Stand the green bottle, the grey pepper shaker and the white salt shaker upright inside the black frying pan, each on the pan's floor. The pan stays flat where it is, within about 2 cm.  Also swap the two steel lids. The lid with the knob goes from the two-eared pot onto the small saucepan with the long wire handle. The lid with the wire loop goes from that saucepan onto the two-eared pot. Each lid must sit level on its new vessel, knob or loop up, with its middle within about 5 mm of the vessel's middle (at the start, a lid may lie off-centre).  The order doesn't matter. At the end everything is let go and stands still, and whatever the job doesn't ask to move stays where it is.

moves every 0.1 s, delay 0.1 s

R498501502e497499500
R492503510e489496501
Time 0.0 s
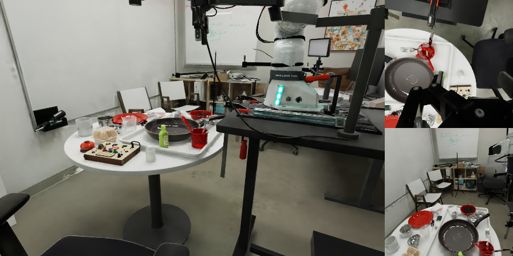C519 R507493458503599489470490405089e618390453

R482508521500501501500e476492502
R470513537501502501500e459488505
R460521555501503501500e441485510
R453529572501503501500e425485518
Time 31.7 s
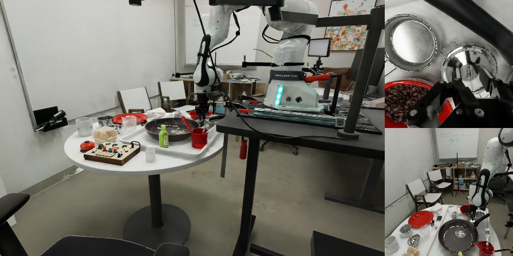C519 R515598564500600500440500420036e547434523

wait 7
R500494500
R500488500
R500474500
R500460499
R490456490
R481457480
R480466476
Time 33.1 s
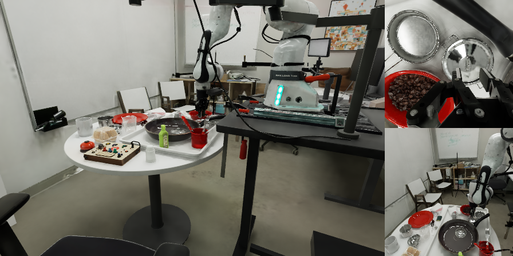C519 R512590564498600502440501420036e547429520

R474478470497500498500
R471487468497500497500
R472493470497500497500
R469496470498501497500
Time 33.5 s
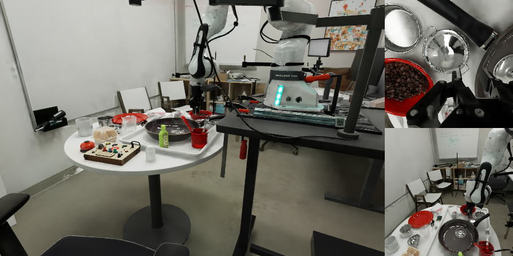C519 R503586556498600502441500419036e544425514

R467497472498501498500
R469498476498501498500
R468500478498501498500
R470502481498502497500
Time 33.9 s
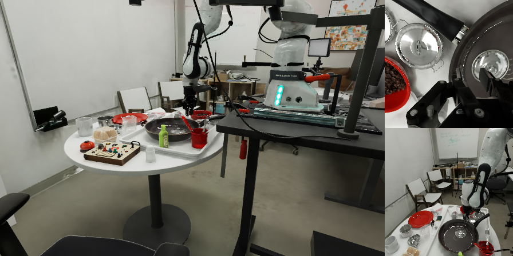C519 R493585547498600502441500419036e538425509

R472504483498502497500
R476506486498502497500
R481509490498502498500
R485510493498501498500
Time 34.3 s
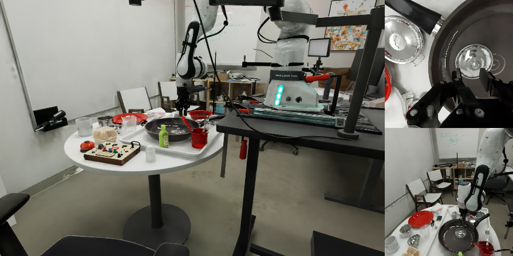C519 R484586541498600501441500419036e535426505

R489511496498501498500
R490510497498501498500
R491509497498502498500
R491508496498502498500
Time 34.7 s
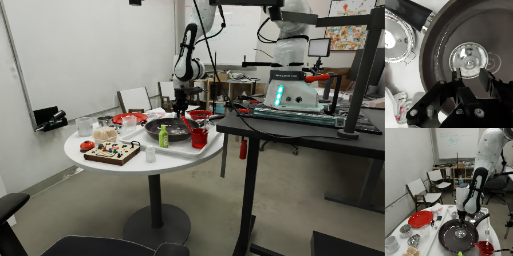C519 R482588540498600501441500419036e532429504

R491508495499502498500
R490508495499501498500
R492506497499501498500
R495504500499501498500
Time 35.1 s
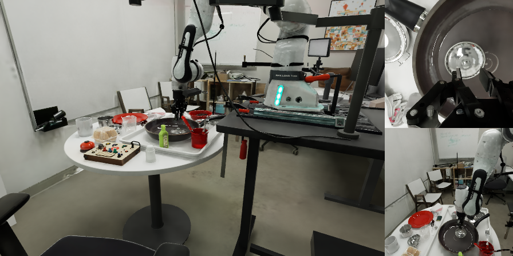C519 R480590538498600501441500419036e531430504

R497503502498502498500
R498502503498502498500
R499502502498502498500
R499502501498501498500
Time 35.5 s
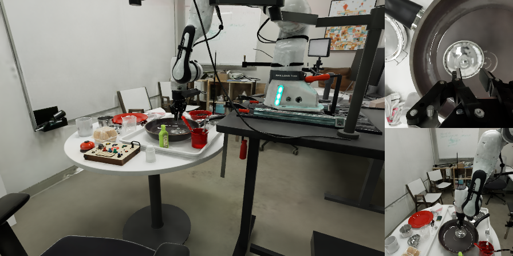C519 R479590538498600501440500420036e530431503

R499502501
hold
hold
hold
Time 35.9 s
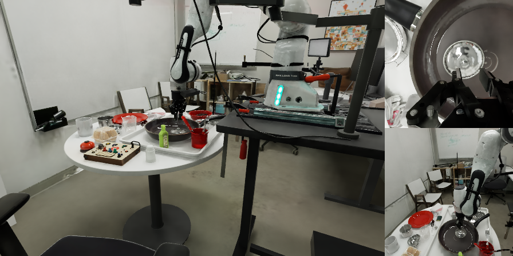C519 R479591538500600500439500421036e530431503

hold
hold
hold
hold
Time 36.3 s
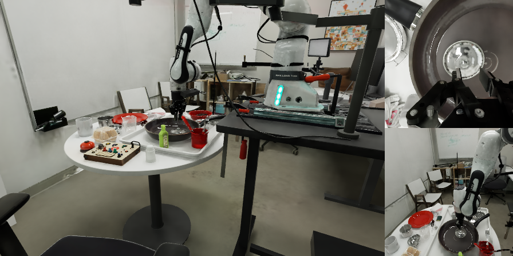C519 R479591538500600500440500420036e530432503

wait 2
R501510501
R501518502
R500523503
R499525504
R497523504
